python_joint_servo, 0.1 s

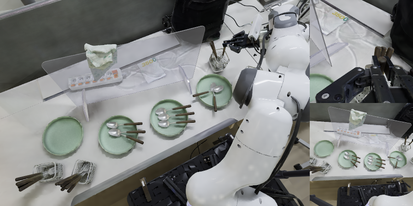R joints -46 50 -12 -76 67 101 55, 577 -464 211, 63 52 -58, 64 -77 0, 15. Camera 138 173 1039, 34 -17 -92, -45 -89 0
arm.servo_j([-0.799, 0.866, -0.217, -1.327, 1.175, 1.769, 0.966])
arm.gripper.move(0.015)

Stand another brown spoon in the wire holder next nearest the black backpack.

arm.servo_j([-0.798, 0.860, -0.218, -1.334, 1.173, 1.765, 0.971])
arm.gripper.move(0.000)
